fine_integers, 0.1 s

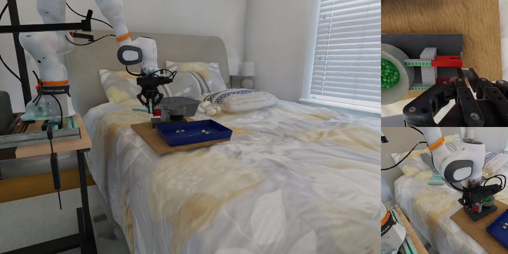R 423 -97 106, 3 5 -100, -99 16 -2, 15. Camera 164 -1309 344, 35 90 -25, 93 -36 0
42260,-9712,10648,-19998,23537,242,1546

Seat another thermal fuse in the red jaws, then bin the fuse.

43239,-9859,10546,-20012,23554,327,0
